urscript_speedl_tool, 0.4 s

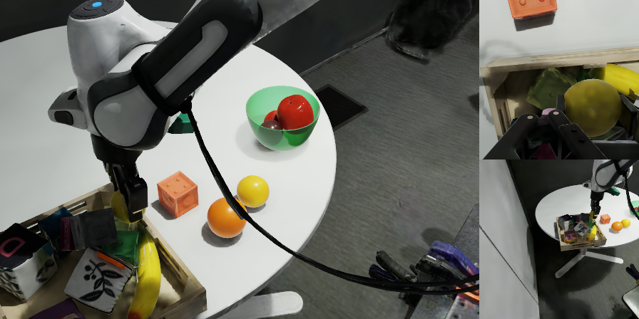R -179 706 660, 0 100 -4, 50 -4 -87, 55. Camera 824, 0 68 74, 100 0 0

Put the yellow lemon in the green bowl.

speedl(in_tool([0.242, -0.094, -0.069, 0.06, 0.01, -0.08]), a=5)
rq_move(210)
